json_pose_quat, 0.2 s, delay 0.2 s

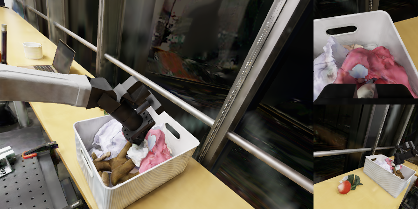R 568 -68 153, 69 -14 -71, -20 -98 0, 3. Camera 281 -387 560, 62 62 -49, 77 -60 22
{"arm": {"position": [0.568, -0.068, 0.153], "rotation": [0.038, 0.919, -0.096, 0.380], "gripper": 0.003}}

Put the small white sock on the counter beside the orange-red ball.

{"arm": {"position": [0.551, -0.066, 0.190], "rotation": [0.038, 0.919, -0.095, 0.380], "gripper": 0.000}}
